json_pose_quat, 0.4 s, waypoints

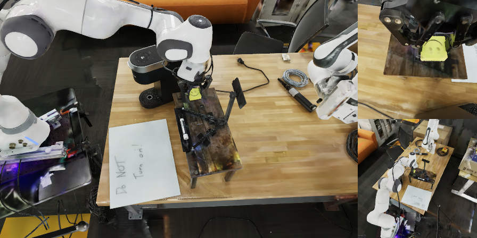R 721 -191 234, 1 0 -100, -98 18 -1, 49. Camera 423 -711 952, 22 50 -84, 92 -40 0
{"arm": {"position": [0.721, -0.191, 0.234], "rotation": [0.006, -0.642, 0.767, -0.003], "gripper": 0.049}}

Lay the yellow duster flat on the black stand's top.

{"arm": {"position": [0.732, -0.188, 0.209], "rotation": [-0.001, -0.629, 0.777, 0.001], "gripper": 0.009}}
